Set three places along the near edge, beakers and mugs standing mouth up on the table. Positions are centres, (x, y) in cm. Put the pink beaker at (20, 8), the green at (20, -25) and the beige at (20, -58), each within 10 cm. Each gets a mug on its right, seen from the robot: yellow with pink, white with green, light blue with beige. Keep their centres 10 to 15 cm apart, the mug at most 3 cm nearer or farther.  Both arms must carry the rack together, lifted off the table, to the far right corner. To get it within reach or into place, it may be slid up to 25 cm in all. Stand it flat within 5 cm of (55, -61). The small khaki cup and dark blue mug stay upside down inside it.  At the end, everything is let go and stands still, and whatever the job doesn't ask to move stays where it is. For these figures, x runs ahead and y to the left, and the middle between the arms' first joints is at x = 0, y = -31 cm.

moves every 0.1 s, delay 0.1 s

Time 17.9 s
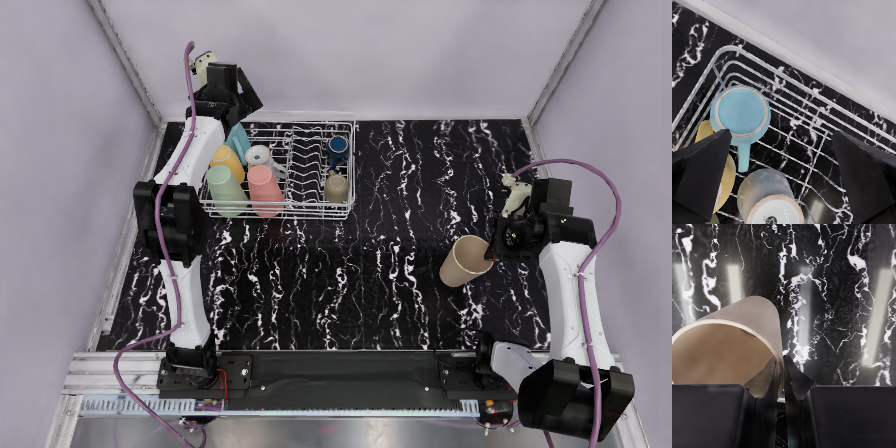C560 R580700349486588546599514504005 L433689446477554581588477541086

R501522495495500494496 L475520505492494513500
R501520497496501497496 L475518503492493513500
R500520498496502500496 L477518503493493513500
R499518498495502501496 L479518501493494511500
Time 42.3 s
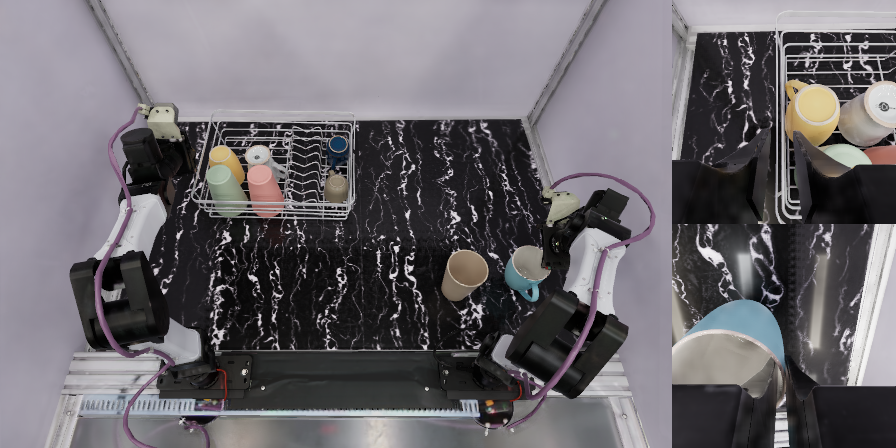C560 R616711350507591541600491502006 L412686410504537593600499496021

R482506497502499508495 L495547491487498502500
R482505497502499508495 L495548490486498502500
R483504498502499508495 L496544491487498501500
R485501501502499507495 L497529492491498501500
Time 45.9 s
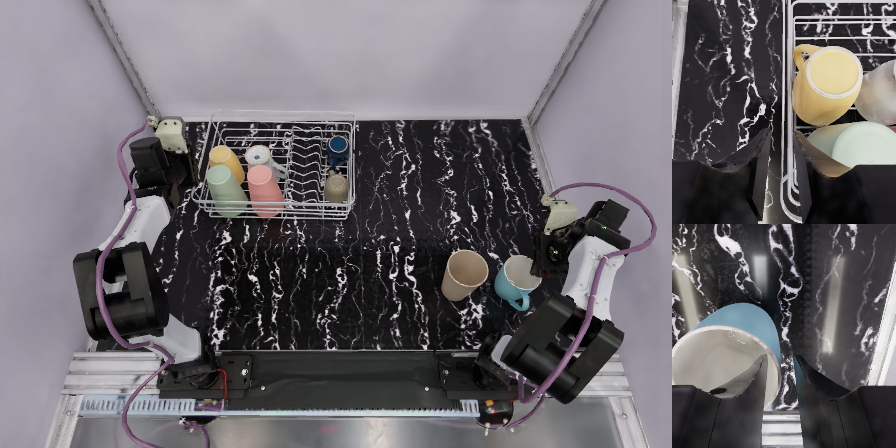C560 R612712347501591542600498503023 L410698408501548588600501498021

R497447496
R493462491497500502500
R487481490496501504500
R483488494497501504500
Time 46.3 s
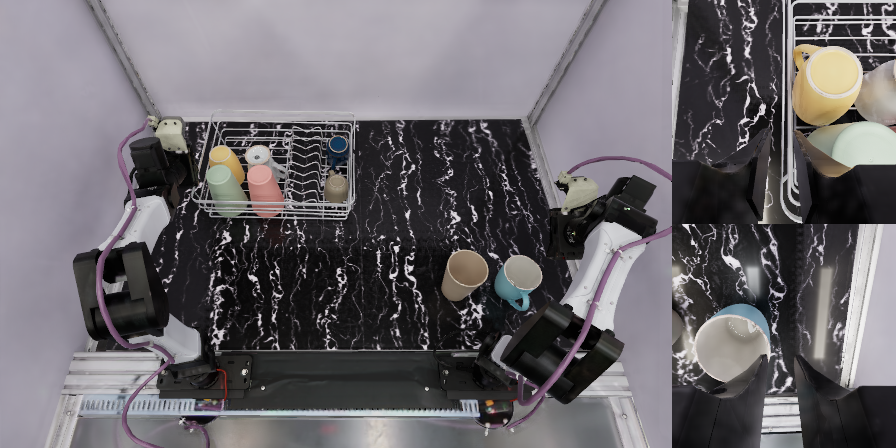C560 R614696350503589546600495503023 L410698408501548588600501498021

R478487506501501503500
R474484516503502502500
R471483523505504502500
R471484527506506502500
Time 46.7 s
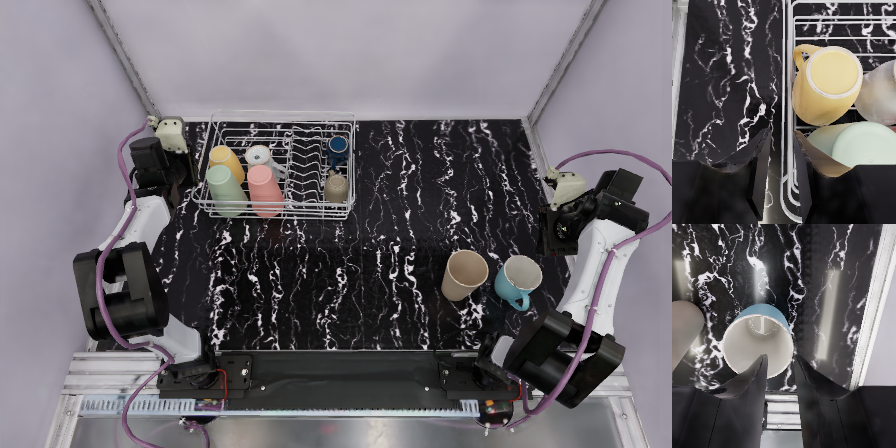C560 R606694352498589546600498508023 L410698408501548588600501498021

R474487530507508501500
R476487532507509500500
R478489535508509499500
R479490536508510499500
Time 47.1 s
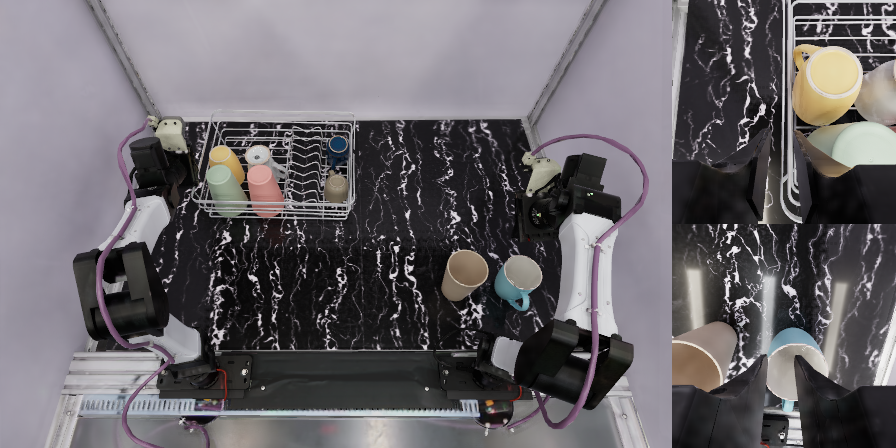C560 R595692360495586550599500510023 L410698408501548588600501498021

R479492539509510499500
R479494540508510499500
R479493541509510499500
R479493542509510499500
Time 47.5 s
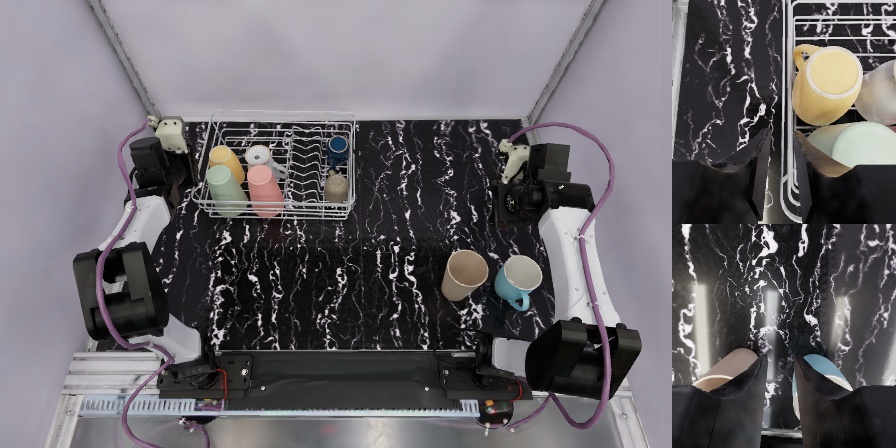C560 R584691369495583555599499510023 L410698408501548588600501498021

R480491543510510499500
R479490544511510499500
R479490544511510500500
R478490544511510500500
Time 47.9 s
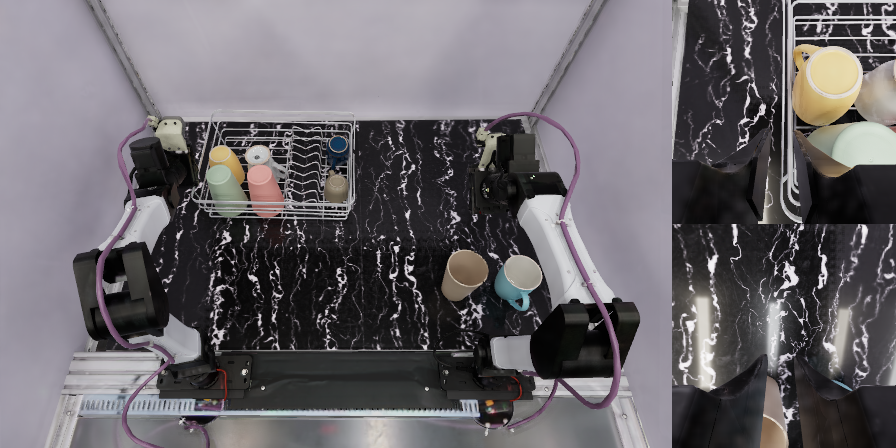C560 R575692378495580559600499509023 L410698408501548588600501498021

R477489545511510500500
R477489545512509500500
R476489545512509500500
R477489544512509500500
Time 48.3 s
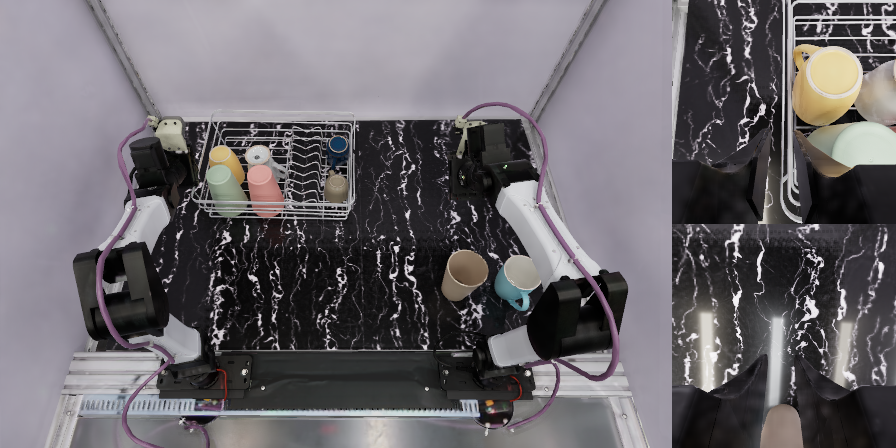C560 R565692388495577564600499508023 L410698408501548588600501498021

R476488545512509500500
R476488545512509500500
R475488545512509500500
R475489544512509500500
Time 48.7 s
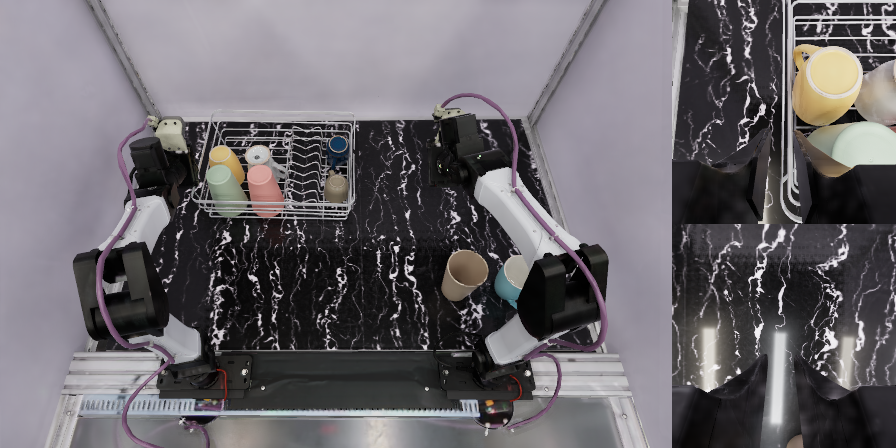C560 R555692398496572569600498508023 L410698408501548588600501498021

R475489544512509501500
R475489544512509501500
R476489544512509501500
R475489544512509501500
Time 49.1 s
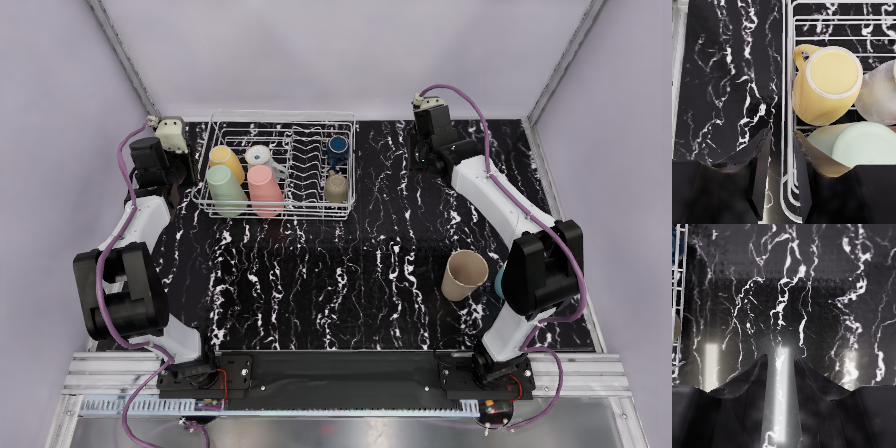C560 R545692408496567574600498507023 L410698408501548588600501498021

R475489543512508501500
R474489542512508501500
R474489542512508501500
R474490542511508501500
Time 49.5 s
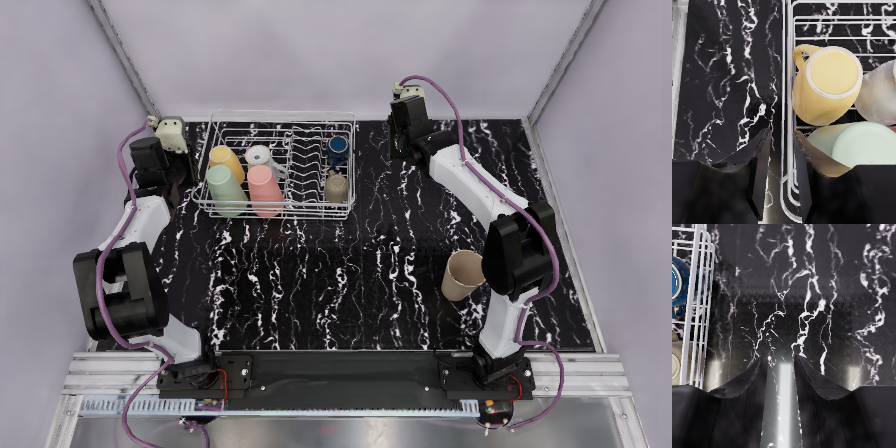C560 R535691419497562578600498506023 L410698408501548588600501498021

R474491541511508501500
R475491541511509501500
R475495539511509501500
R476498538510508501500
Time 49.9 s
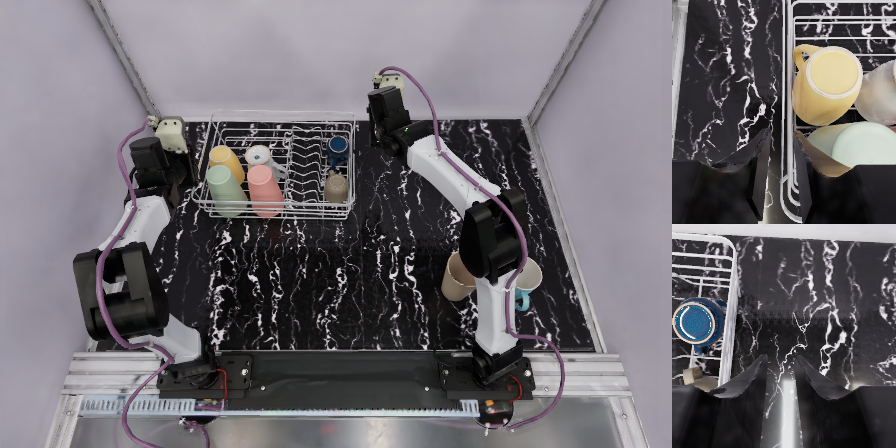C560 R525691429497556583600497505023 L410698408501548588600501498021

R486499528508508501500
R489502525508508501500
R492503522507508501500
R493499521508508502500
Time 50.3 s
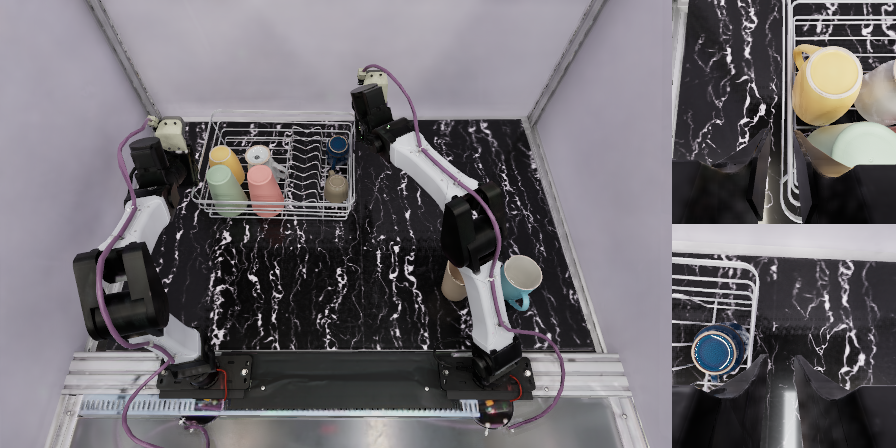C560 R518693436498553585600497504023 L410698408501548588600501498021

R492501520508507502500
R494502518507507502500
R494499518507507502500
R495498517507507502500
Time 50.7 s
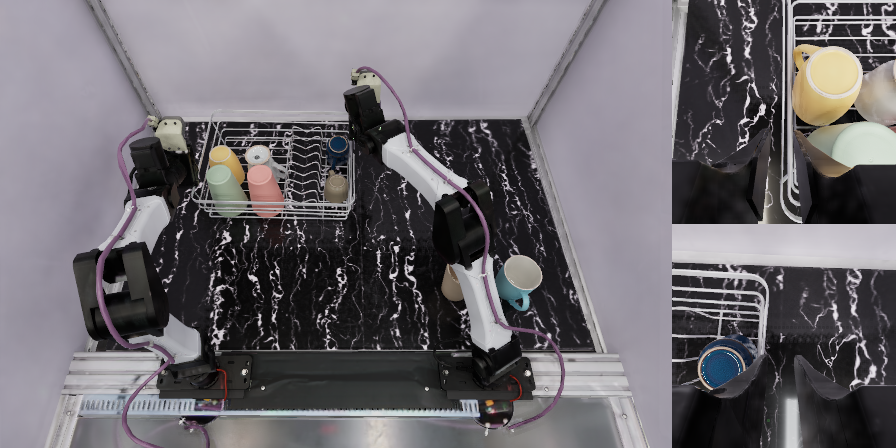C560 R514696440498550587600497504023 L410698408501548588600501498021

R496498515507507502500
R497498514507506502500
R498497513506506502500
R498497513507506502500
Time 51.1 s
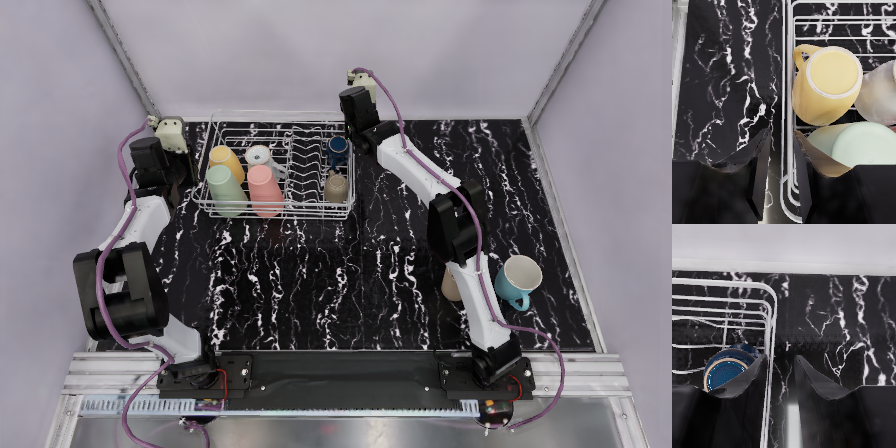C560 R512697442498548588600497503023 L410698408501548588600501498021

R498497513508506501500
R499496511507506501500
R501497509506506501500
R503499508504506500500
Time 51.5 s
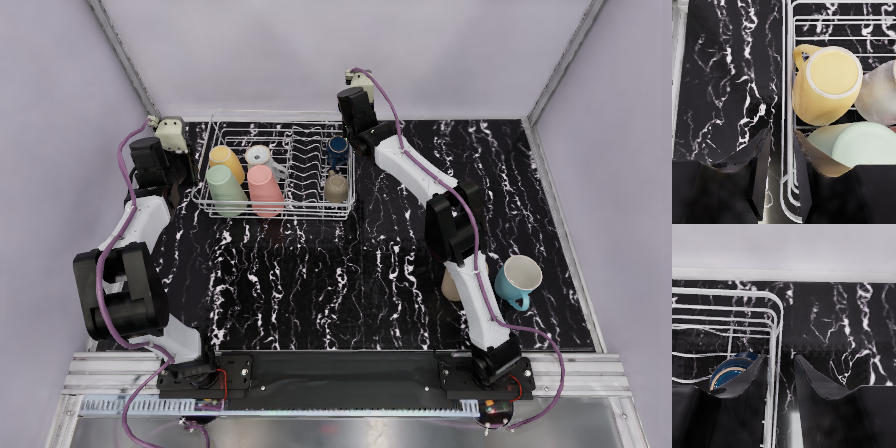C560 R511697444498545589600498503023 L410698408501548588600501498021

R504499507504506500500
R504500507503506500500
R504499507504506500500
R503499506503505500500
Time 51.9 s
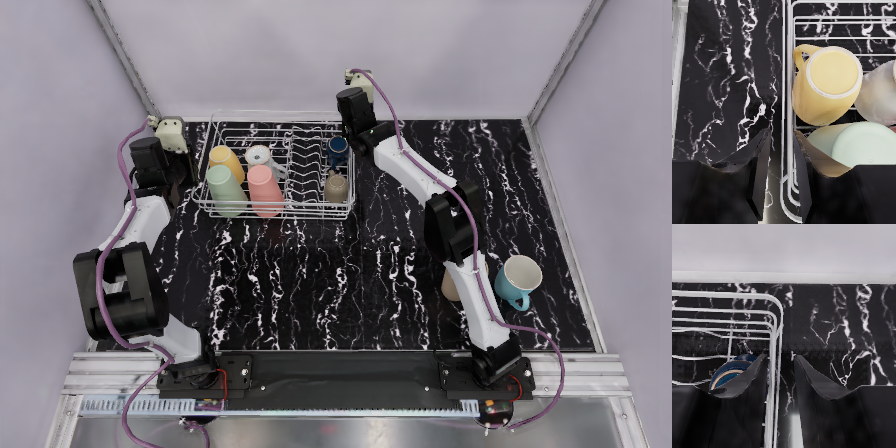C560 R511697445500544590600498501023 L410698408501548588600501498021

R502498504502504501500
R501496502502502501500
R500495501
R500497500
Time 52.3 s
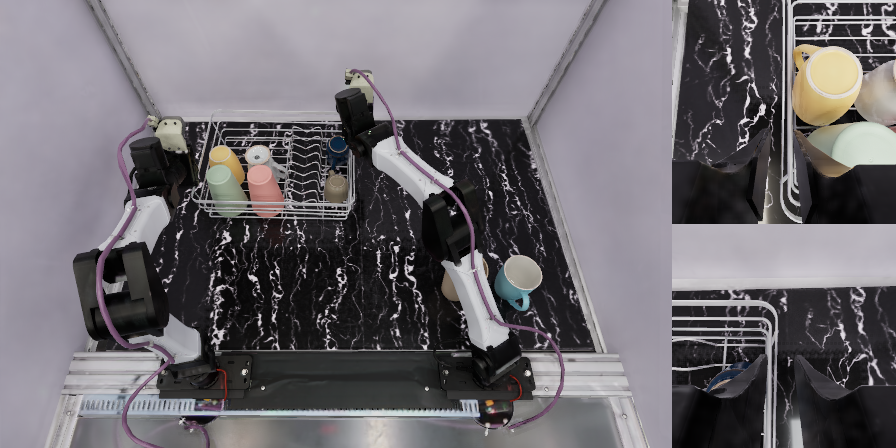C560 R512697446503541591600498498023 L410698408501548588600501498021

hold
hold
hold
hold
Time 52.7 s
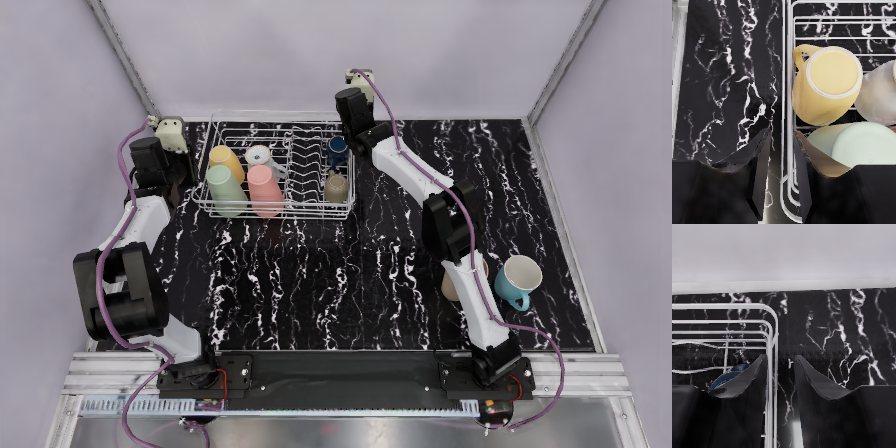C560 R512697446503541591600498497023 L410698408501548588600501498021

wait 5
R498510498 L500510501
R496519498 L500519501501501500500
R496519498 L500520501
R495516500 L501530498
R496513502 L502535497496501499500
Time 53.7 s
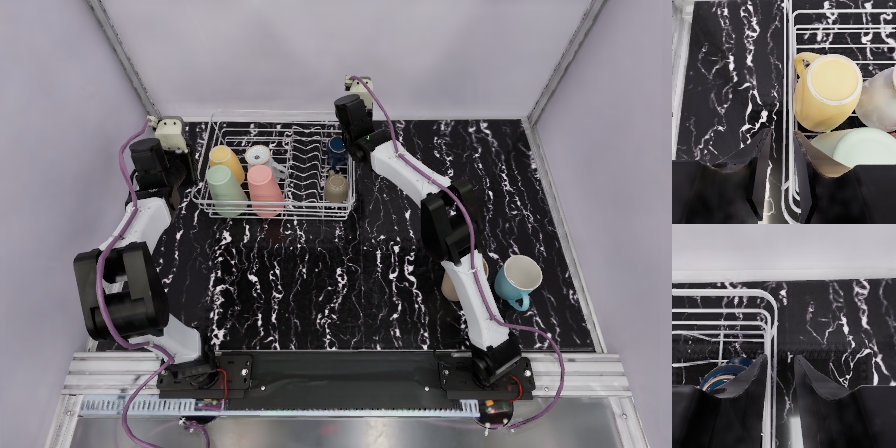C560 R511702445503543590600497498023 L410698409501544590600502498021

R497515502 L502537497496501499500
R498517502 L502537497495501499500
R498516502 L502534497496501499500
R498515502 L502531497496501499500
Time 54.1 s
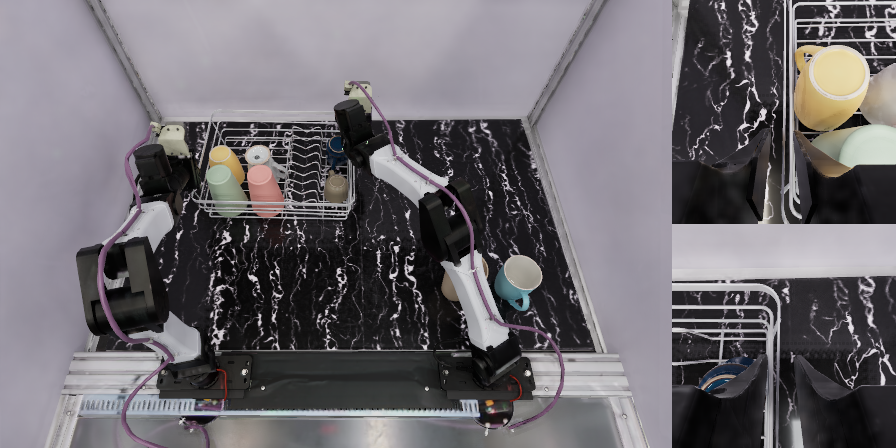C560 R511705445503542591600498498023 L410702409501544590600502498021

R499517501 L503530496496502499500
R499520501 L503531495495501499500
R499520501 L503532495495501499500
R499517501 L503530495495501499500
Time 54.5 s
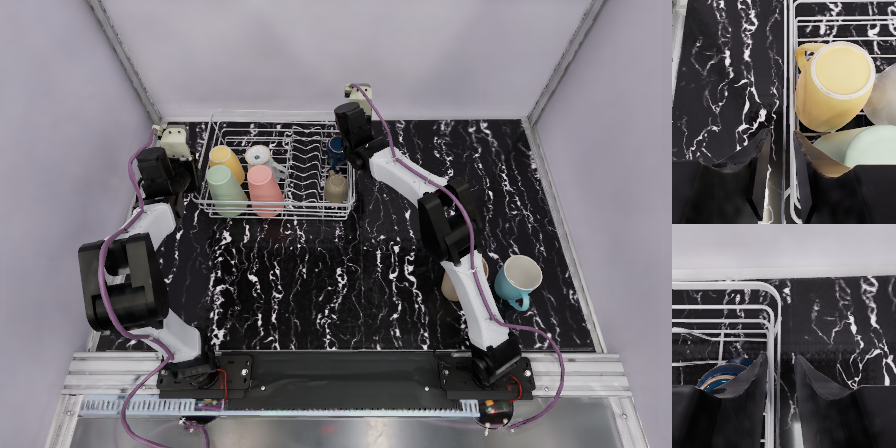C560 R511706446503541591600499498023 L410704409501543590600502498021

R499516501 L502527494495501499500
R499516501 L502524494495501499500
R499516500 L502523494495501499500
R499516500 L503524494495501499500
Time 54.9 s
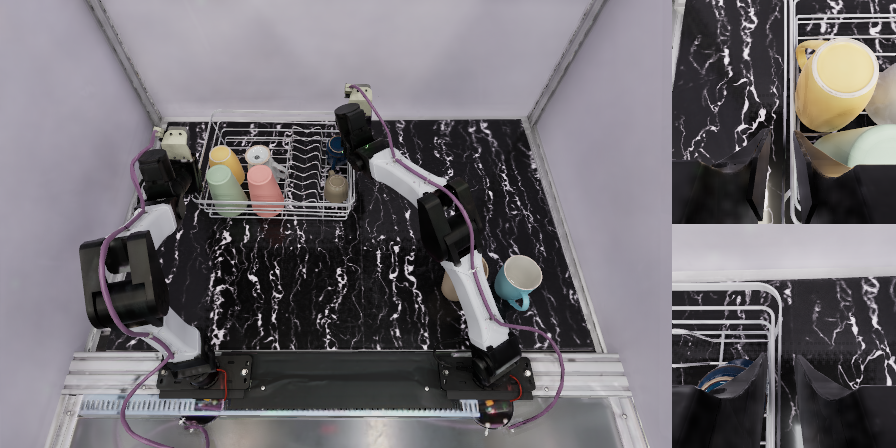C560 R511706446502540592600499498023 L410706410501543590600502498021

R499516500 L503524493495501499500
R499516500 L503522494495501499500
R500514500 L502514496496501499500
R500508499 L501504499
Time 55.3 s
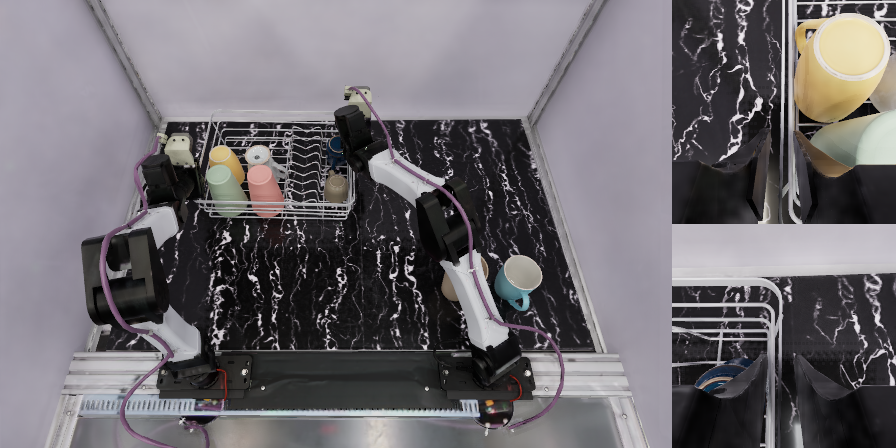C560 R511709446503540591600499498023 L410711408501547588600501498021

R500506498
R500505498
R500505498
R500505498
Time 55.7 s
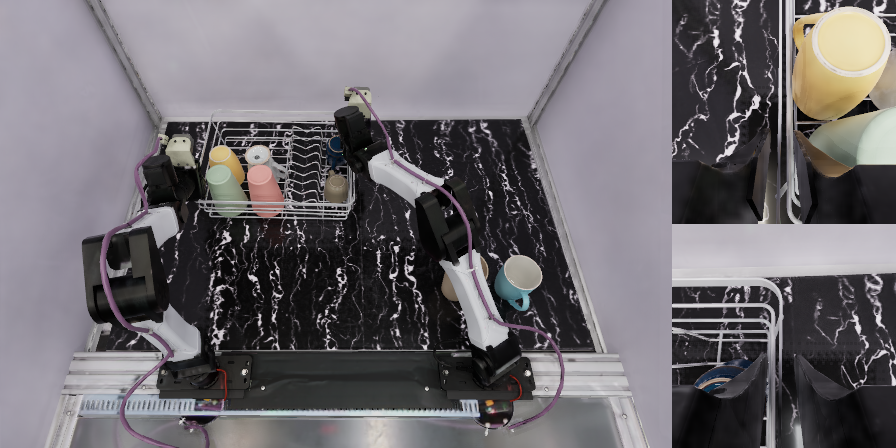C560 R510709446503540592600499498023 L411712408502547588600500497021

R500505498
R500505498
R500505498
R500505498
R500505498
R500505498
R500505498
R500505498 L500498501
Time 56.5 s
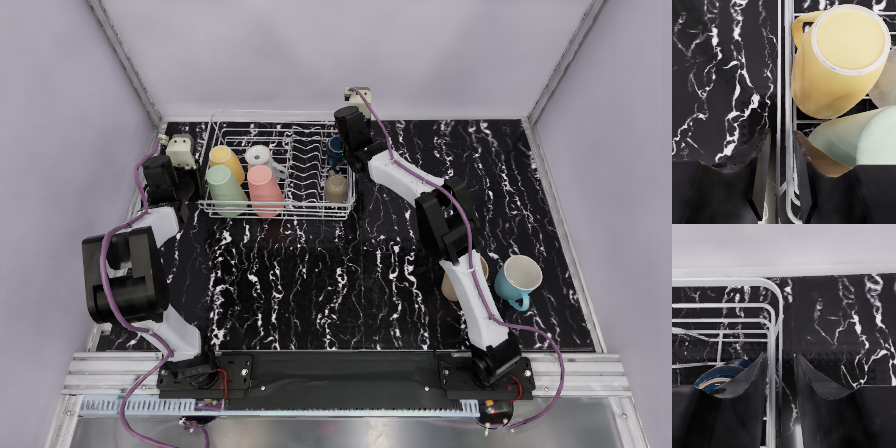C560 R510709446503540592600499497023 L411712408503548588600500497021

R500505498 L499498501
R500504499 L499497501
R500504499498500499477 L499497501501500501478
R500504499498500499477 L499497501501500501478
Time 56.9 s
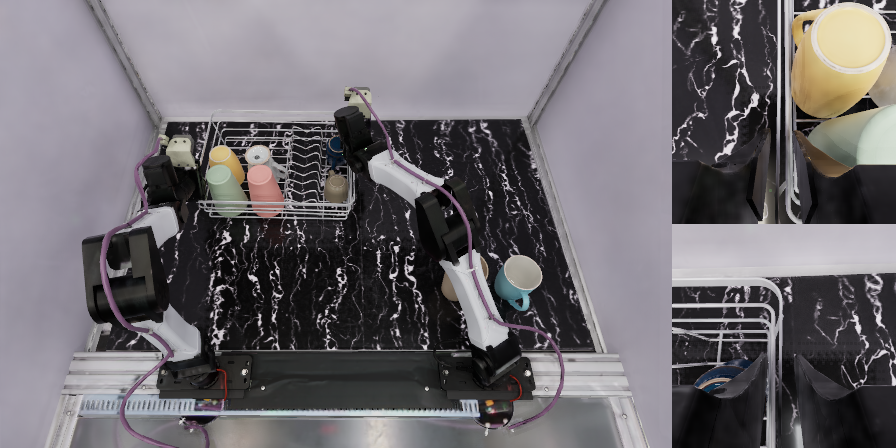C560 R510709446503540591600499497019 L411712408503548588600500497017

R500501500499500500486 L499497501501500501488
R501495501 L501497501
R500495501 L501497501
R500495501 L501497501
R500488501 L501491501
R501482501 L501485501
R501468501 L501470501
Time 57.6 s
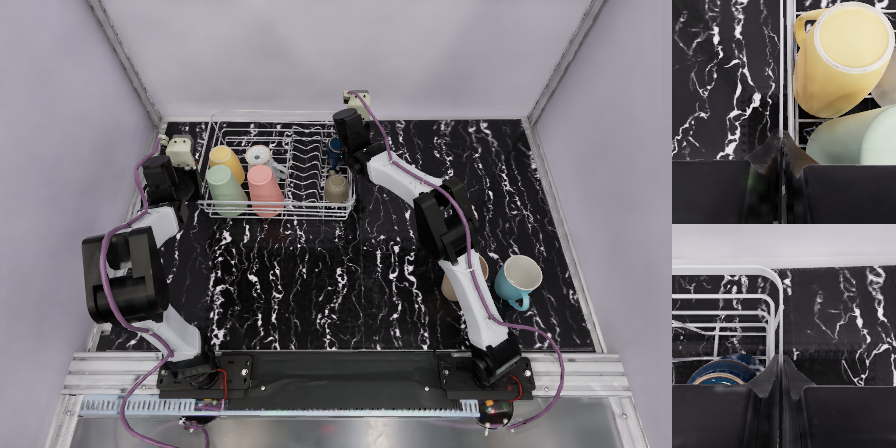C560 R510711445503543590600498497002 L410712407502548587600501497002

R501453501 L501456501
R501443502 L500444502504500500498
R500432504506499501499 L499433505508499501498
R503431508509500503499 L502432511512499502499
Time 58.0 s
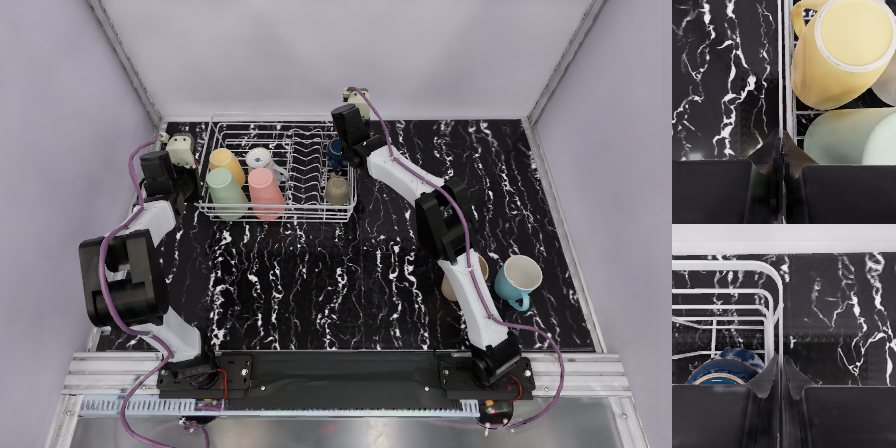C560 R511712443504551586600495498002 L411712404504558581600498497002

R507429512513500504499 L505433516516500503499
R506430515516501505499 L503436520519499504499
R505430517517501505499 L501438522520499504499
R504430516517501505499 L500438523521500504499
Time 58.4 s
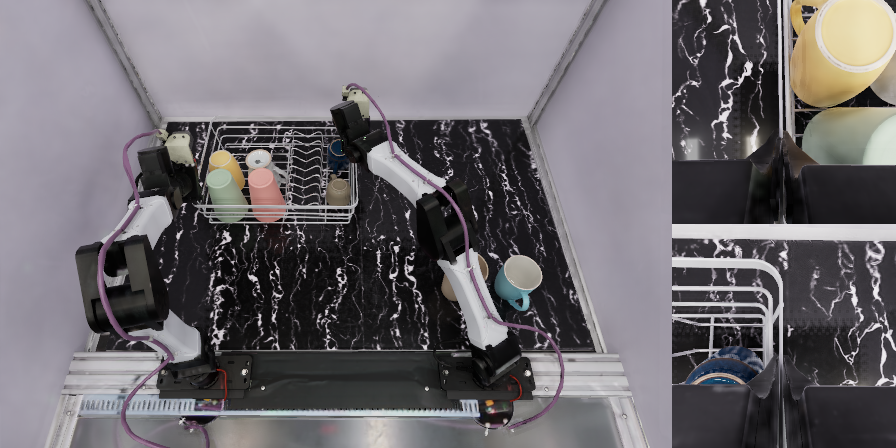C560 R511711441504555583600494499002 L412710401504563578600497497002

R505430516517501505499 L500438524521500504499
R505430516517501505499 L500438524521500504499
R505430516517501505499 L500438524521500504499
R512431516517501505499 L509440524521500504499
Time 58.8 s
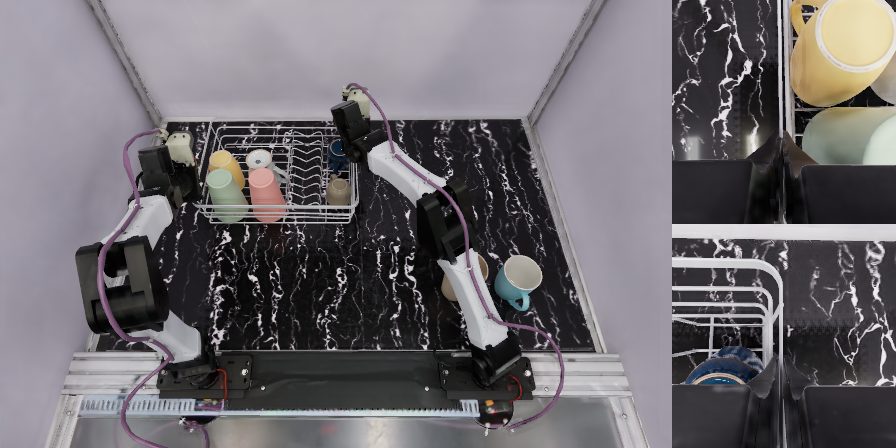C560 R511711441504555583600494499002 L412709401504563577600497498002

R520432515517501505498 L517444525521500503499
R530434514517501505498 L528453523520500502499
R538437512517500505498 L536463522517500501499
R542443512516500505498 L539469521516500501499
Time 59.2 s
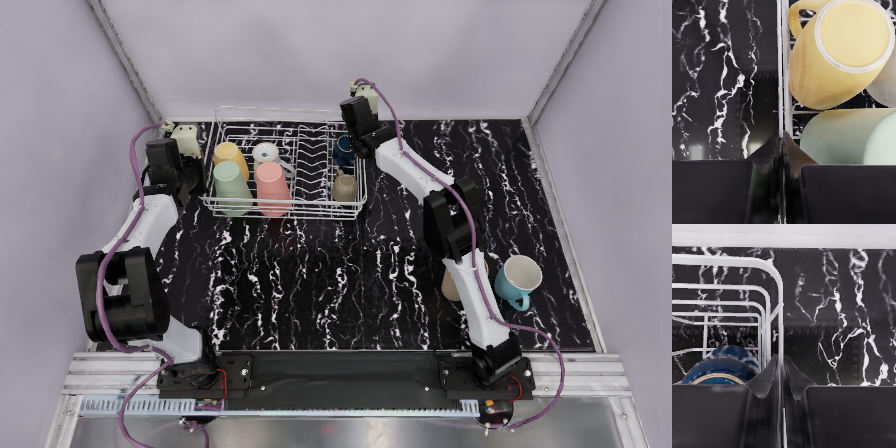C560 R520708442505555584600493499003 L421702403503559581600499497001

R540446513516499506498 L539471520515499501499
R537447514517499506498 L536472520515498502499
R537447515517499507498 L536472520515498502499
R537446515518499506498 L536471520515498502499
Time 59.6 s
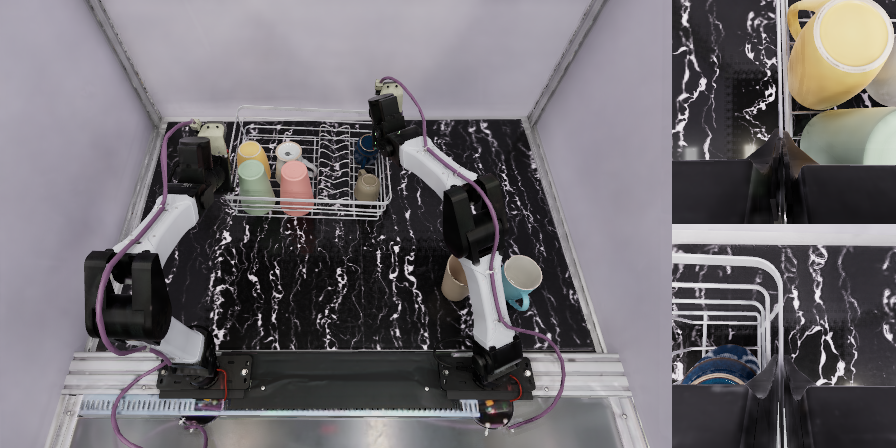C560 R532708442505556582600493498003 L433702403504559581600499496001

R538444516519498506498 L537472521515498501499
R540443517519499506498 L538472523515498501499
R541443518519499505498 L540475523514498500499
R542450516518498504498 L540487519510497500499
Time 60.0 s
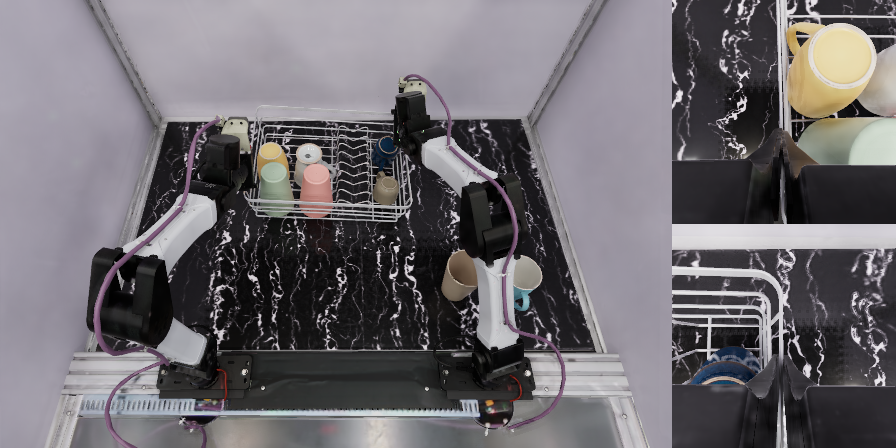C560 R545702444504552585600496498002 L447693406505549587600500495001

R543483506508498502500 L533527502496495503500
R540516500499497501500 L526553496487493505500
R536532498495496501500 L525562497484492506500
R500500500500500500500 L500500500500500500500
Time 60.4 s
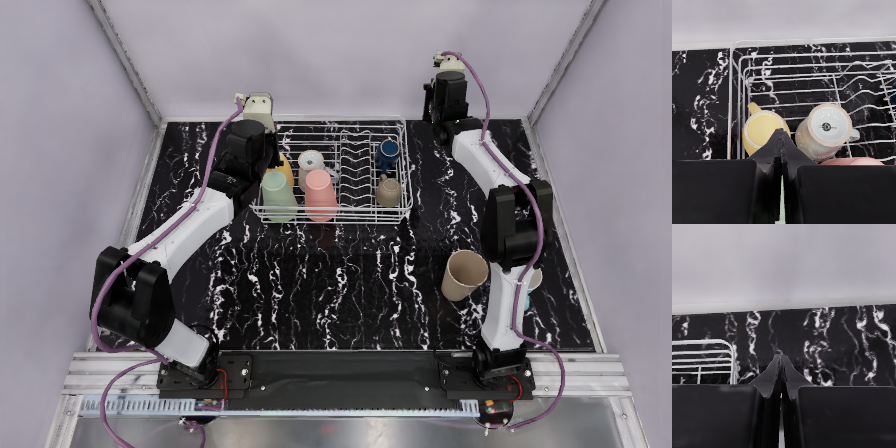C560 R561687448505538592600497495000 L464678410510533594599496491000

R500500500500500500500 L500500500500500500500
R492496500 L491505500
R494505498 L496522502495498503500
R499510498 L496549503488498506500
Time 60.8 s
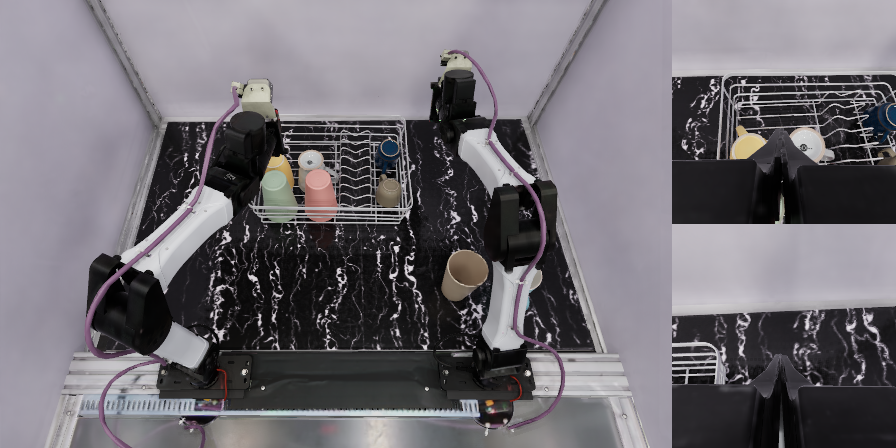C560 R564685449506537593600496495000 L467664410513520597599490489000

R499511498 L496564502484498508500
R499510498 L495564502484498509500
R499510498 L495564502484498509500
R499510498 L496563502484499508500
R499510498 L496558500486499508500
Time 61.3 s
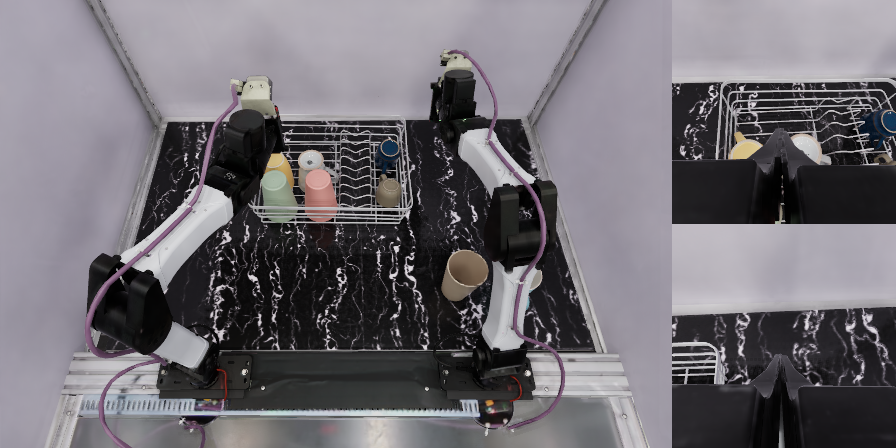C560 R564685449506537593600496495000 L467665411513521597599490489000

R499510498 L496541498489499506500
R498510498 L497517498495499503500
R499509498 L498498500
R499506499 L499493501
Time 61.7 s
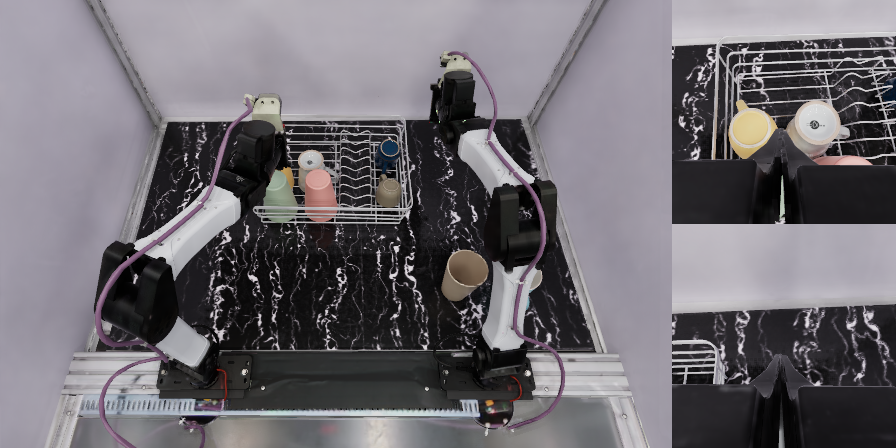C560 R564687449506538592600496495000 L467679410511535593599495490000

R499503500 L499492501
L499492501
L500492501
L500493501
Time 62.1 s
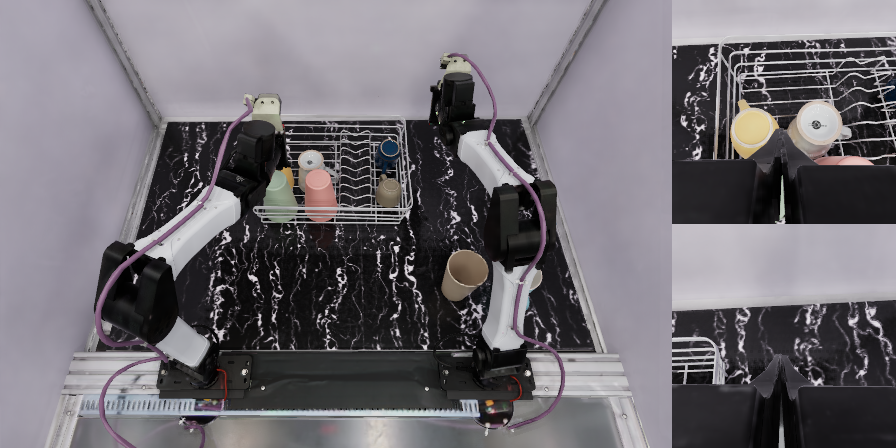C560 R564688448506539592600497495000 L466679410510535593599496491000

R495499498499498500540 L501493500501502495538
R491498495498496500540 L500493499499504492538
R481494489497494499540 L501494495497506486530
R471491483496492499540 L501494491495507481500
R462486477496491499540 L503495485493509478500
